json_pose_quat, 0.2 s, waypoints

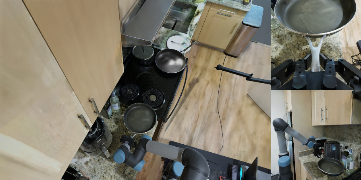R 403 22 178, 14 -61 -78, -98 -22 -1, 16. Camera 152 326 1603, 29 -42 -86, -82 -57 0
{"arm": {"position": [0.403, 0.022, 0.178], "rotation": [0.205, 0.736, -0.590, 0.262], "gripper": 0.016}}

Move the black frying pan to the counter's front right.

{"arm": {"position": [0.409, 0.100, 0.137], "rotation": [0.234, 0.674, -0.657, 0.242], "gripper": 0.000}}
